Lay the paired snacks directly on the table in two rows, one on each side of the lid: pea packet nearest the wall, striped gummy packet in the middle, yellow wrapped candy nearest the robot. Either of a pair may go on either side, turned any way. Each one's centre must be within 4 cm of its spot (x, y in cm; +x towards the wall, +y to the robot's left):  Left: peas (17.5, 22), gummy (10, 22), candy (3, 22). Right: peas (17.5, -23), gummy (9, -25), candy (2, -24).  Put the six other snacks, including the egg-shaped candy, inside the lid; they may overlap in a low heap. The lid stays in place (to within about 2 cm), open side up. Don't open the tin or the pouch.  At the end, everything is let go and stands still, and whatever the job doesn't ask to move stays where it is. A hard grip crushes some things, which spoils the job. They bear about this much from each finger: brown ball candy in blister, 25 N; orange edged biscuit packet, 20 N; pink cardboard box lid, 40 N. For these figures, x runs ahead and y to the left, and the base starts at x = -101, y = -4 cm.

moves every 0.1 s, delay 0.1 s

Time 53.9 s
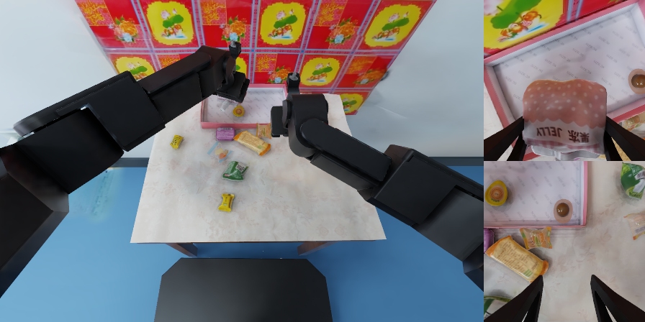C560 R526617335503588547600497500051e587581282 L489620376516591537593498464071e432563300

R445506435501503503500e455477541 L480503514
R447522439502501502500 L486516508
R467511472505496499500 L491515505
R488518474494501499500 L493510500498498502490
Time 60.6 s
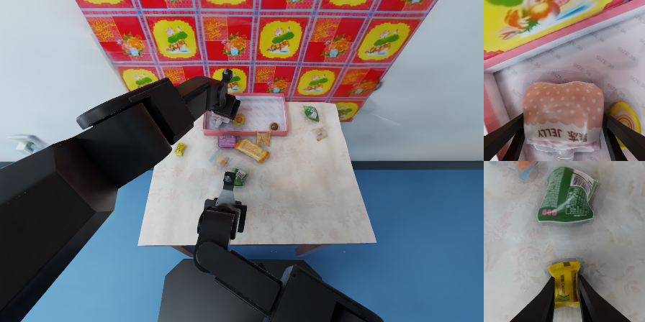C560 R494646297508586550599500484024e549606236 L487643383514592537593501464081e453559303

R499496497500499500477
R498497498501499500477
R499497499
R499486496
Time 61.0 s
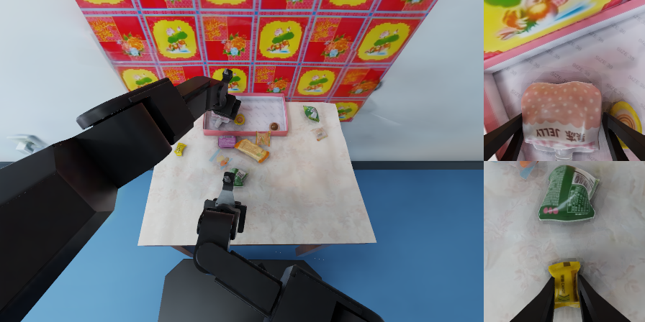C560 R493647297509586550599500483024e548607236 L487644382515592537593501462081e452561303

R498476494
R498458496502500502490
R497446499503500503490
R514449514504500504490e508501493 L499489499
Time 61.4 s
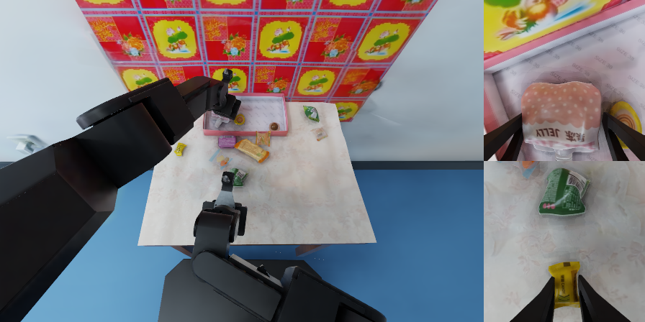C560 R493637293511587548599497484024e550607236 L487644382515592537593500462081e450561303

R533458524503500503490e519502490 L498479497
R556475531502505503490 L500460493502500498500
R561486534503504502490 L484457485501495500500
R561489540503502501490e543495508 L487467463501495500500
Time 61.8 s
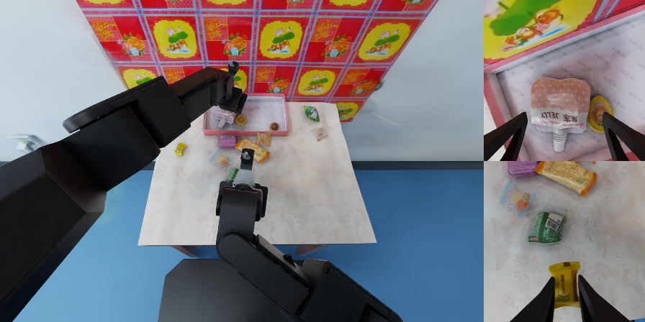C560 R511628303508588547599499486024e561605238 L490631379512593536594501467081e444563300

R559483545505502501490e538493507 L498478446501495499500
R558487539502503503490 L508490430499497498500
R560489541503502501490 L508495426499497499500
R565489544504503499490 L504496430500497500496e478529466
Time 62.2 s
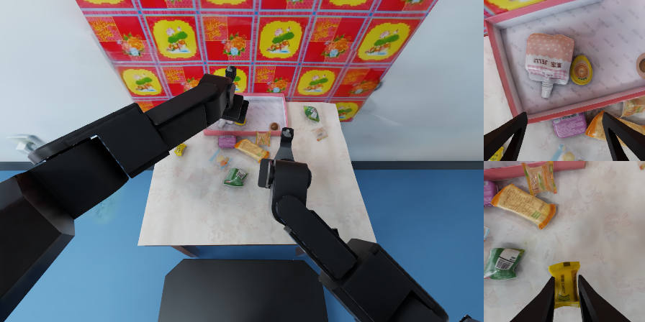C560 R533626319506588548599500486024e578602243 L493626356508593536597500476081e432572291

R561492541503502499490 L502497433499496500500e484526469
R559496539502502499490 L502501432498495499500
R560498538502503499490 L499501437499496501500
R551498532502503499490 L497503445499497501500
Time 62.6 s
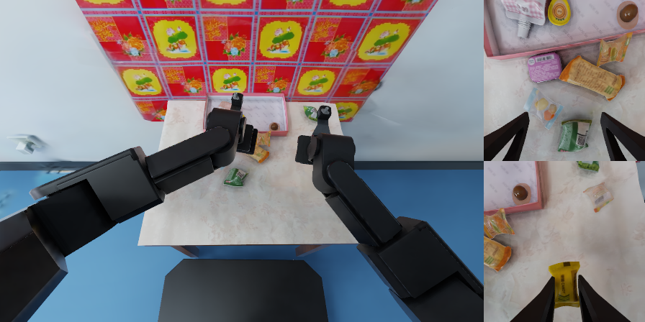C560 R555625334506587549599501487024e592596248 L498625331506593535599500484077e431581282

R543499526 L496505453499497501500
R527499516 L491504468499497501500
R520498511 L490503478e491493503
R508497506 L487502491e490490506
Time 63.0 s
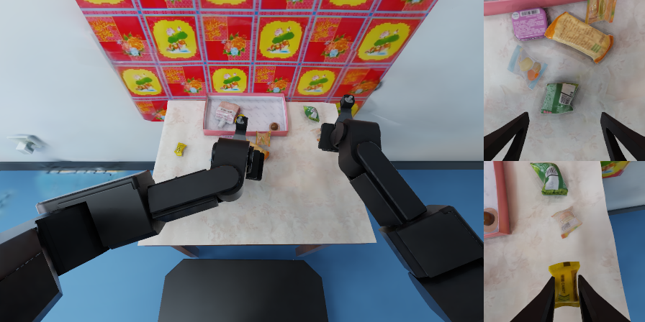C560 R567626341507587549599500485024e598592250 L501627316507594534599498487077e431584278

R504496503 L485500499500500504500
R501495502 L483497508502498503500
R501495502 L484499507501498502500
R501495502 L484501504
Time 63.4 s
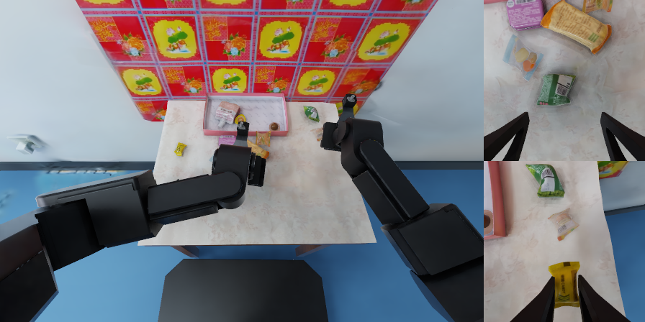C560 R567626341507587549599500485024e599592250 L502627315506594533599499486077e431583280

R501495502 L483501504
R500496501 L486501503
R500496501 L493499502
R500497500 L499498501
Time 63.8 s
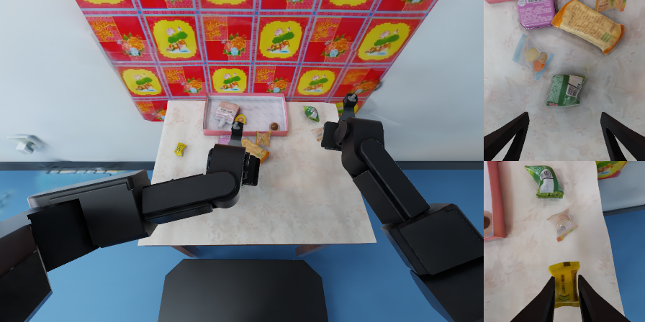C560 R568626341507587550599500484024e599592250 L498627315504594533599500487077e429582279

R499497500
R499498500
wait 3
R499509501 L500507503500505500500
R499518503499499499490 L500515507500510500500
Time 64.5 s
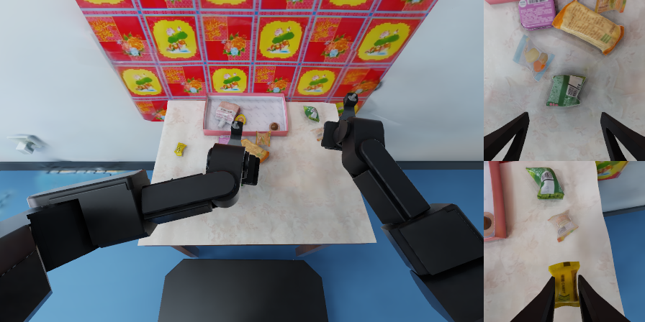C560 R568625342508585552599501485024e598592250 L499627316506594534598500483077e428583279

R499534502497500499490 L496528508499511501500
R498544502497500500490 L494540507498511502500
R495544500496500501490 L493543503497505503500
R498540498495501501490 L492539501498499503500
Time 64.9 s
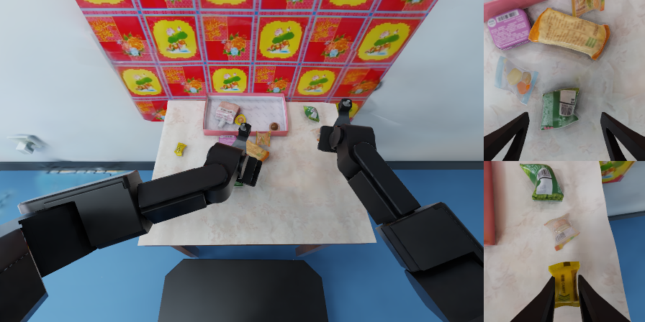C560 R569636345508585553599499486024e596593251 L500636321512593535594500467077e426583277

R499532498496501501490 L497531499498498502500
R498525498497500500490 L502526495497499501500
R498515498 L507514495
R497508498 L510507494
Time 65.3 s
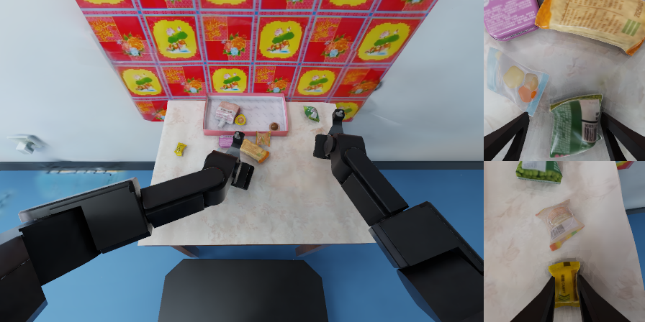C560 R570644345509586551599498485024e594594251 L495645322508593535595503469077e426585274

R495504499 L512503493
R495504499 L513503494
R495504499 L513503494
R495504499 L513503493
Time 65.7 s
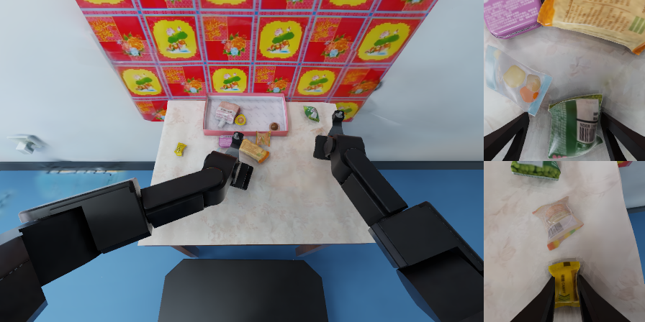C560 R569645345509586550599498485023e594594251 L495645322508594534595503469077e426585274

R496502499 L514502494
R498501500 L513500495
L510500496
L504500498
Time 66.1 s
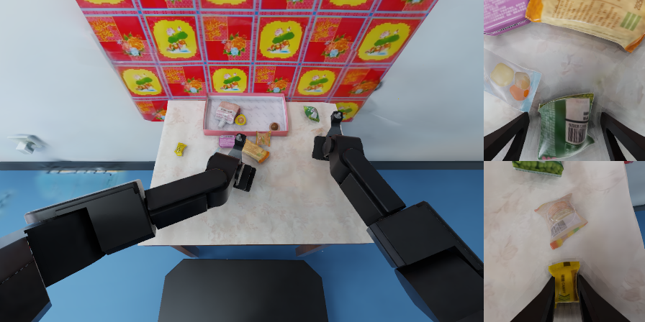C560 R569645345509586550599499485023e593594251 L498646321510594533595501469077e427586274

hold
hold
R500499500500500500514 L500499501500500500460
R500499500500500500512 L500499500500500500460
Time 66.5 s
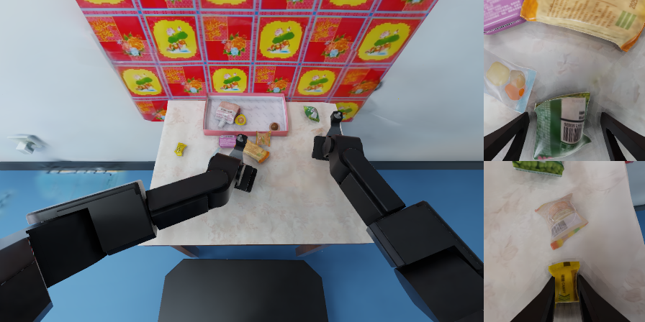C560 R569645345509586550599499485024e593594251 L498646321510594533595501468064e428586274

R500499500500500500511 L499499501500500500460
L499499501500500500460
L499499501500500500460
L499499500500500500460
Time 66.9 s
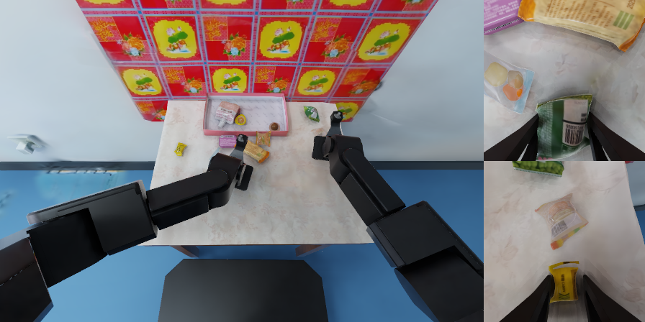C560 R569645345509586550599499485034e593594251 L499646321510594533595501468048e428586274

hold
R500488498 L498488499
R499477496 L498478498
R496456495501490499500 L497461499
R496444493499480498500 L494448503503501500490
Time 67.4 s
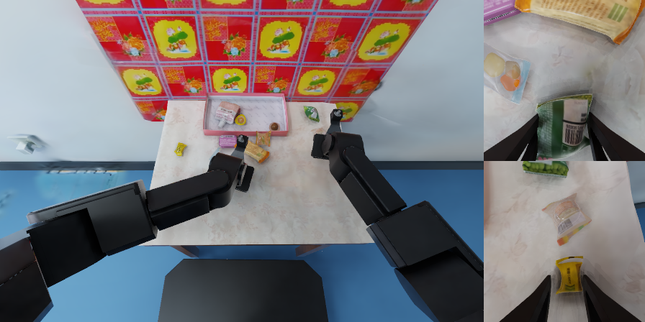C560 R565639343504588547600501490034e596592252 L500641317510595529595499470048e427584276

R481450497500472497509 L476450525505501500490
R457461503500468497509 L456462542504500501490
R434479501497468498514 L438480557502496503490
R429490501497470498509 L435489564503495504490
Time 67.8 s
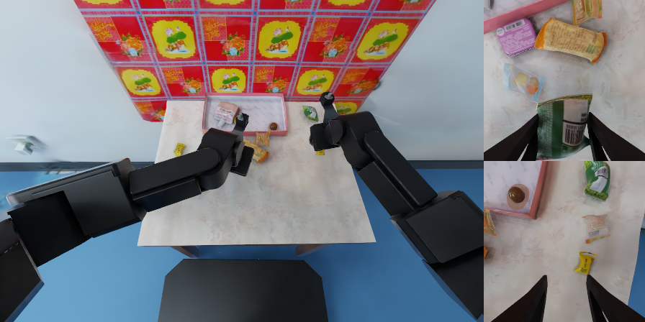C560 R551627341490590542595497530046e599588257 L495627327516594530593496463048e420579282

R427497502496469498515 L432497564502494505490
R431503501495469498510 L431499563502494505490
R445506502495474497512 L429499565502494504490
R453507502496479497507 L429499564501494504490
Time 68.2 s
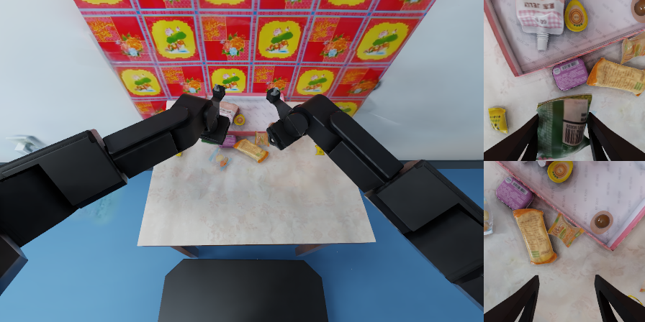C560 R522625342475592529573498568062e590585271 L480627349516594531593496463048e414570286

R468507502497486497507 L427501562501493505490
R479506501497491498500 L427501560501493505490e497479513
R494505500498496498500 L435502551500493504490e502482513
R501503500 L448502543500493503490
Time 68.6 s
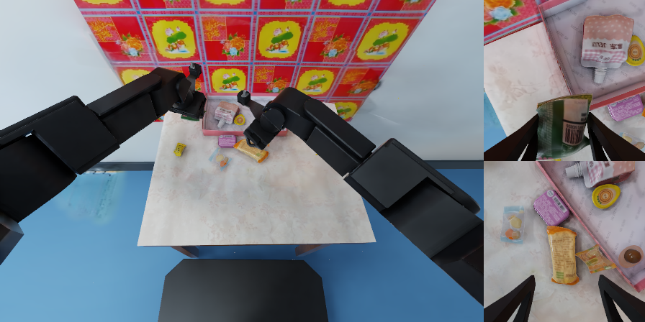C560 R512627343473594522562499579068e584582279 L459629371512594532594499467048e414563291

R502502499e504493504 L472499529500496502490
R502501500e505493505 L490497520
R504501501 L500497510
R508501502 L502496505
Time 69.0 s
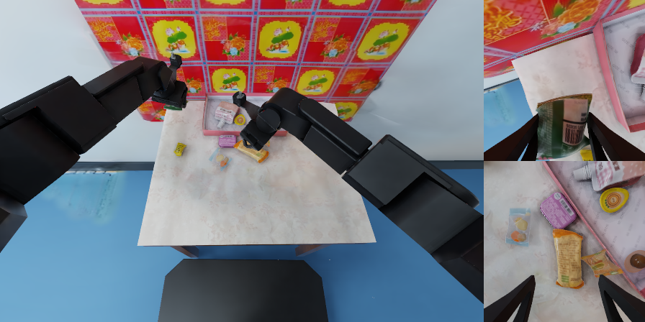C560 R510627342473594521561500580068e583581280 L450630378509594531595501470048e416559295

R506502500 L502495503
R503501500 L503495503
L503494503
L502495503
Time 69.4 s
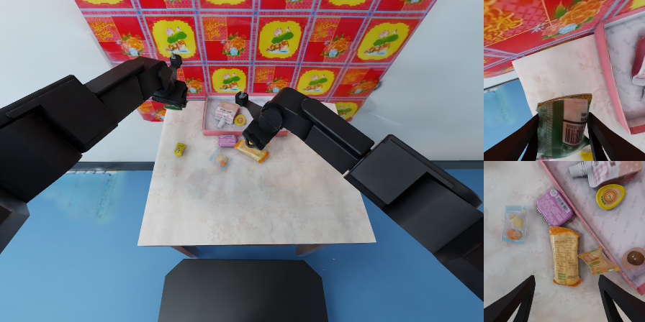C560 R512627342473594521561500579068e584580280 L450630378509594531595501470048e416559295

L503495503
L502496503
L502497502
L502498500
hold
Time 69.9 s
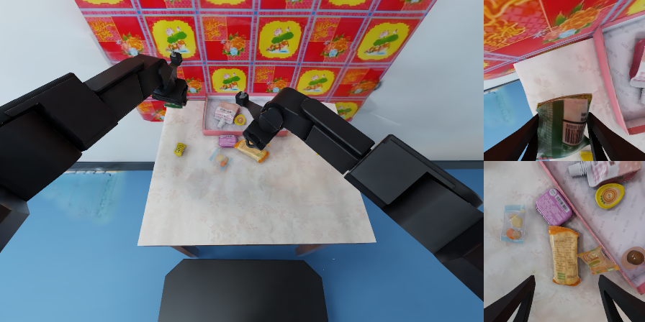C560 R512628342473594521561500579068e584580280 L451629379509594532595501470048e417559296

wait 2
R503507496500499500500 L500509501
R507515493500498500500 L500517503
R511529489499498500500 L500530504
R512541486498498499500 L498537504
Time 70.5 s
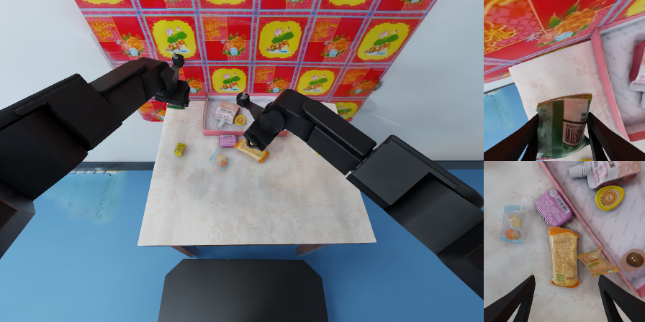C560 R513630342471593523560499580068e585581279 L453633381512593534595499468048e421560297

R508544487497499498500 L495536502498498502490
R504538493498500498500 L492530501498498503490
R500527498 L490522501499498502490
R496522496 L490517501499498502490
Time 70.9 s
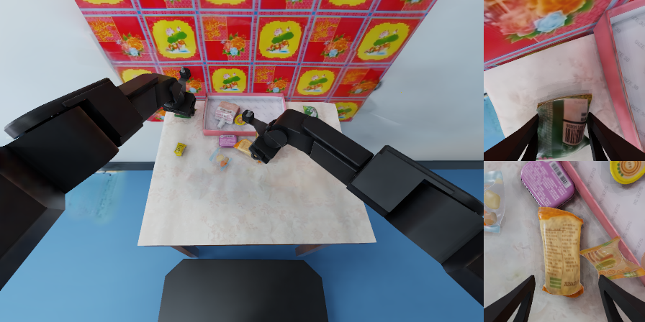C560 R517644341473594522560498580068e585582277 L454645382512594533595499468048e431560301

R492513495 L490510499498498502490
R494507494 L491504499498498503490
R495504495 L493500500
R496503495 L495500500
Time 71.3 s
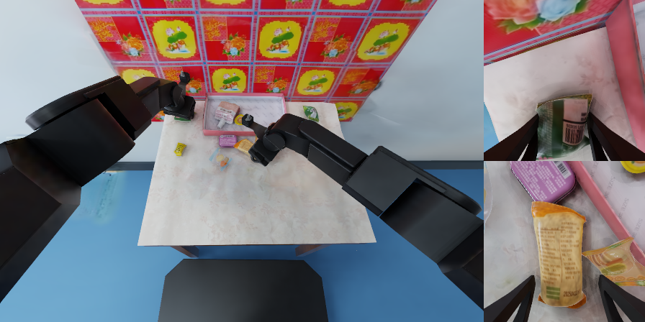C560 R516646341473594522560498580068e584583278 L453648382511594532595499470048e436559303

R496503495 L497500500
R496503495 L496500500
R496503496
R497502497
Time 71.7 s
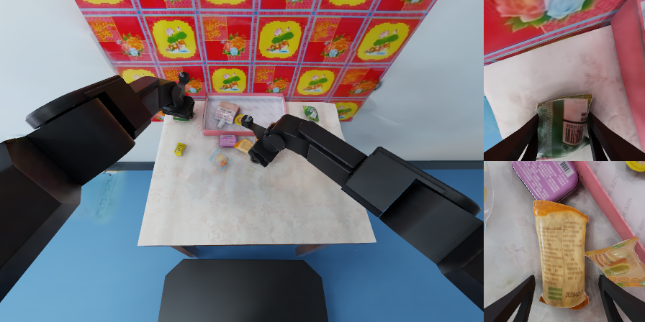C560 R515647340473594521559499581068e584583278 L452648382510594532595500470048e437559303

hold
hold
hold
R500499500500500500495 L500499499500500500514
R500499500500500500495 L500499499500500500512
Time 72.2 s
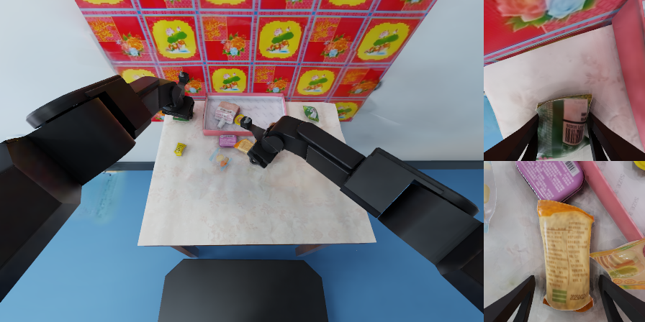C560 R515647340473594521559499581067e584583277 L452648382510594532595500470048e437559303

R499499500500500500492 L499500499500501500511
R500499500500500500492 L497500500
R499499500500500500492 L495501499
R500499500500500500492 L497500499
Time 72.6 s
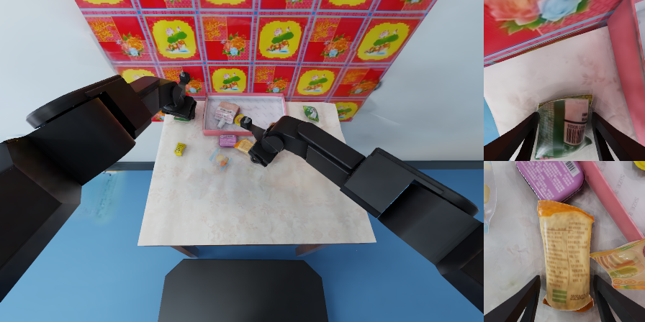C560 R515647340473594521559499581053e583583277 L452648382510594532595500469058e437559303

R500499500500500500492
R500499500500500500492
R500499500500500500492
R500499500500500500492
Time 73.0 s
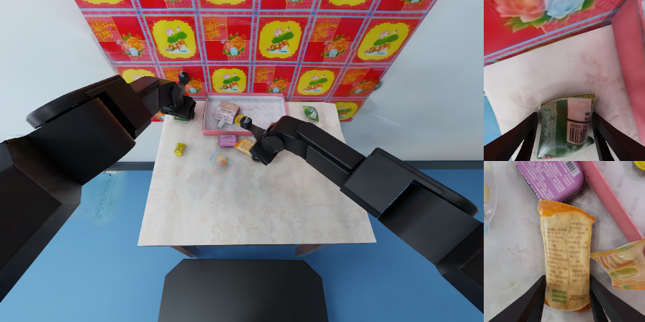C560 R515647340473594521559499581040e583583277 L452648382510594532595501469058e437559303

R500499500500500500492
R499499500500500500492
R499499500500500500492 L498499500
R499499500500500500495 L497499500
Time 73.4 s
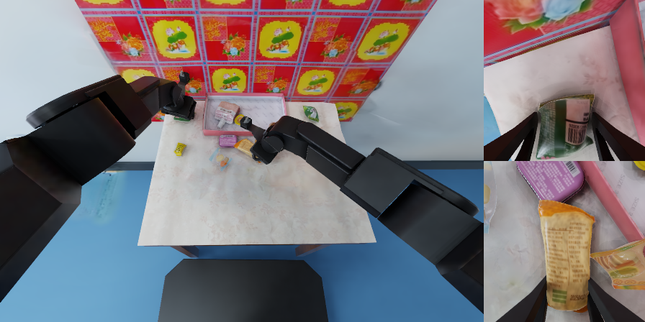C560 R515647340473594521559499581037e583583277 L452648382510594532595500469058e437559303

R500499500500500500506
hold
hold
R501487500 L498489499
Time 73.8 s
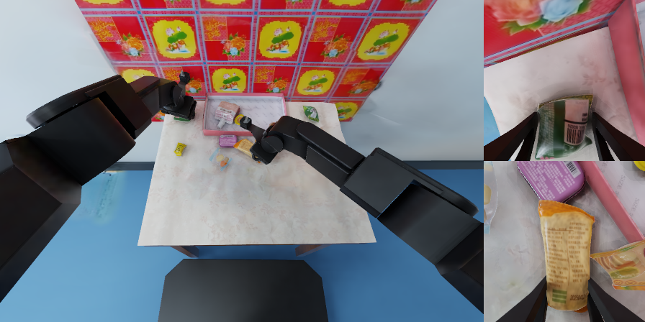C560 R515647340473594521559499581037e584583277 L453647382510594532595500469058e435559302

R503475499 L498479498
R503457501501510501500 L497462496502498498500
R508446504501521502500 L492453492502494498500
R509452521501527503500 L515456481503494498508
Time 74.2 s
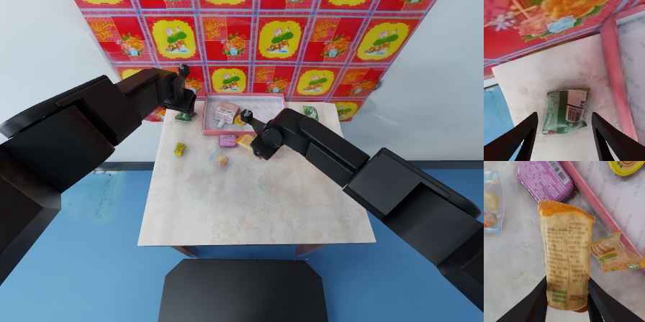C560 R517635340479595523571498570037e583583277 L451636380506595531597502475058e426561298

R511462539501530502500 L538464471503492498508
R517479558501532501500 L559482459502496496512
R517486569501531501500 L561492456501497497509
R522496564499530499500 L557498458500494498514e520530486
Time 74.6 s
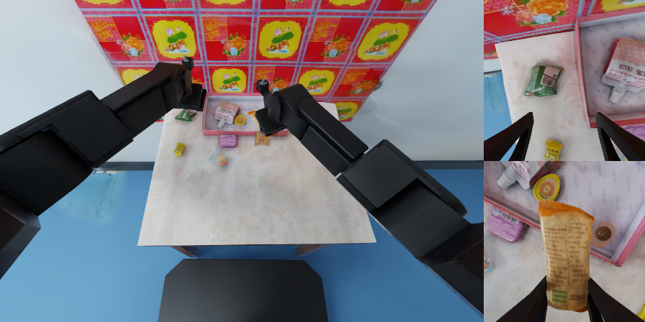C560 R523627357488594531594501534037e577582281 L465627367501594534599503489072e420568291

R522502554498528498500 L564500459500494497510e530530490
R516504537498520499500 L573504460499497494511
R512502526498513499500 L564501467501500496506
R510500515499507499500 L542500478500499497506
